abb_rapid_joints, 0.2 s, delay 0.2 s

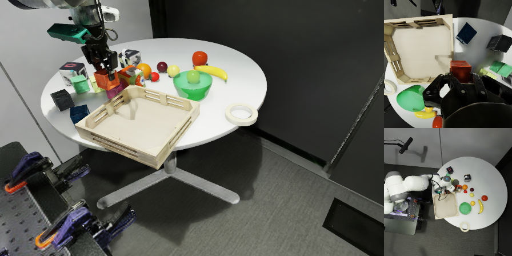R joints 11 22 13 -125 -10 145 22, 509 229 135, -1 -2 -100, -19 98 -2, 48. Camera 190 -440 483, 57 50 -65, 65 -76 -1
MoveAbsJ [11.4,21.8,12.8,-124.8,-9.9,144.8,22.0], vmax, fine, tool0;
g_MoveTo 48.1;

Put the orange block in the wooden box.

MoveAbsJ [6.0,19.8,12.3,-128.9,-8.0,148.3,14.3], vmax, fine, tool0;
g_MoveTo 8.7;
